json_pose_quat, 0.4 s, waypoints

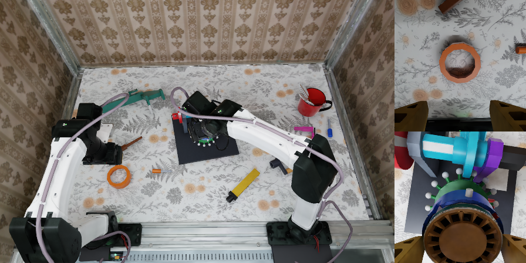R 310 -14 164, 44 11 -89, 32 -95 4, 64. L 201 303 165, 14 1 -99, -1 -100 -1, 51. Camera -161 0 965, 50 2 -87, 0 -100 -2
{"right": {"position": [0.310, -0.014, 0.164], "rotation": [0.017, -0.959, -0.161, -0.234], "gripper": 0.064}, "left": {"position": [0.201, 0.303, 0.165], "rotation": [0.003, -0.997, 0.003, -0.071], "gripper": 0.051}}

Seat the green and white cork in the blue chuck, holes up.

{"right": {"position": [0.311, -0.011, 0.158], "rotation": [0.012, -0.959, -0.171, -0.224], "gripper": 0.062}, "left": {"position": [0.202, 0.303, 0.165]}}
